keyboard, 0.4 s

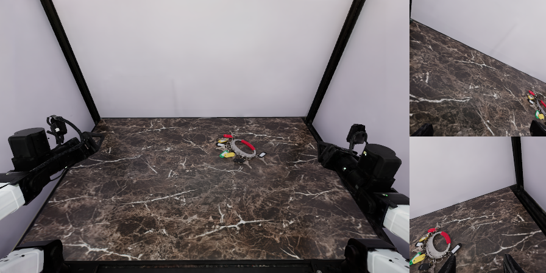R 399 459 482, -2 20 98, 94 33 -5, 48. L -373 453 493, 22 34 91, 84 -54 -1, 91. Camera 656, 0 65 76, 100 0 0

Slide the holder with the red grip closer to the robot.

R> a24 f24 w26 k7 q7 l5 x9
